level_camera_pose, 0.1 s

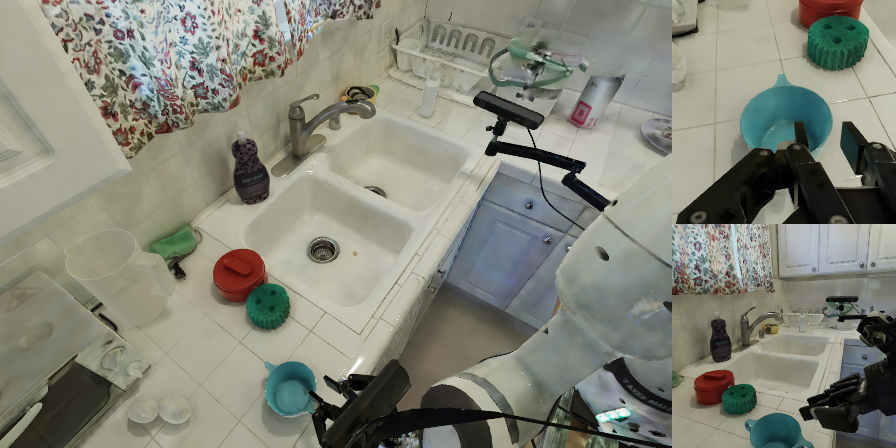R -23 650 176, -63 54 56, 70 7 71, 32. Camera 766, 0 76 65, 100 0 0
R494662294437554556570507571032

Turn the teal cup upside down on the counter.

R494669288426524563565504576032
